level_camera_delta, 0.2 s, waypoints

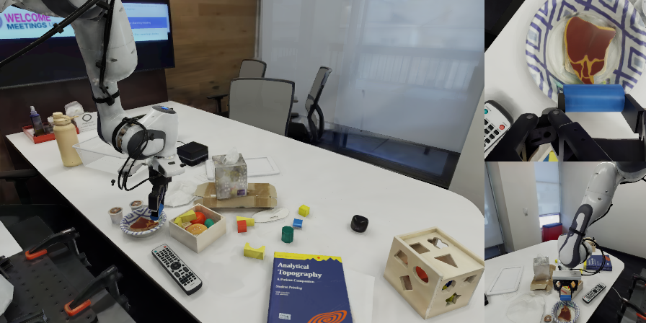R -282 559 823, -20 98 3, 5 -2 100, 59. Camera 642, 0 43 90, 100 1 0

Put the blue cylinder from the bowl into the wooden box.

R514441486501486497460
